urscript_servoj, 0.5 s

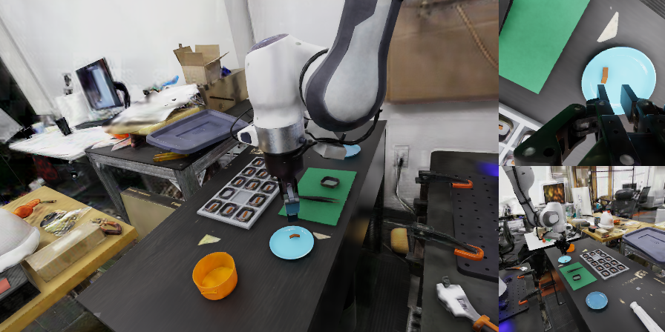R joints -3 15 18 -145 -16 161 -3, 442 140 78, 3 0 -100, -52 86 -1, 20. Camera 225 530 450, 54 -70 -47, -84 -50 -22
servoj([-0.0467, 0.2604, 0.3061, -2.5358, -0.2785, 2.8158, -0.0527])
rq_move(197)

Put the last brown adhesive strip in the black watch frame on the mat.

servoj([0.0130, 0.3763, 0.2434, -2.4624, -0.2981, 2.8242, 0.0405])
rq_move(196)
